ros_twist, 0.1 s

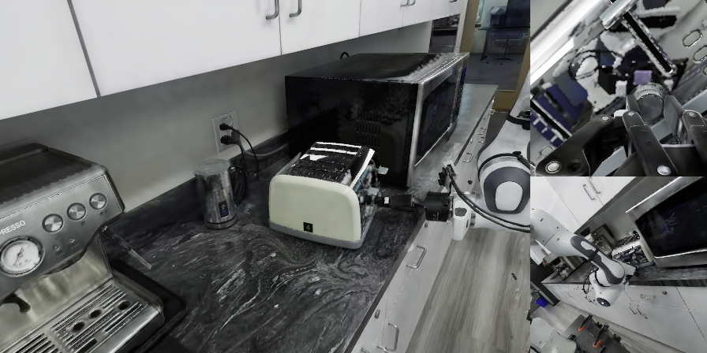R 597 -85 56, 96 26 -9, 14 -75 -65, 27. Camera 304 664 530, 62 -65 -44, -75 -66 -8

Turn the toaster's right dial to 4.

twist: {linear: {x: 0.005, y: 0.008, z: -0.011}, angular: {x: 0.00, y: 0.05, z: 0.03}}
gripper: {position: 0.000}
